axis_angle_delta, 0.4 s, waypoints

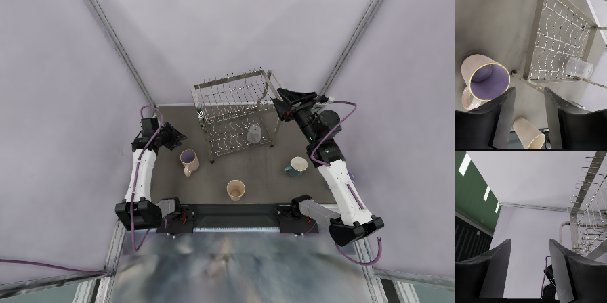R 311 -158 503, 91 39 17, 15 7 -99, 54. L 308 261 238, 67 -24 -71, 42 -67 62, 41. Camera -167 12 965, 49 3 -87, 0 -100 -3

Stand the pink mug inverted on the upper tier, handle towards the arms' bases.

right position: -14.2 8.5 -1.7; rotation: 0.15 -0.29 0.95 17.4; gripper: 5.5
left position: -4.1 3.1 -7.0; rotation: 0.79 0.54 -0.30 27.1; gripper: 4.1
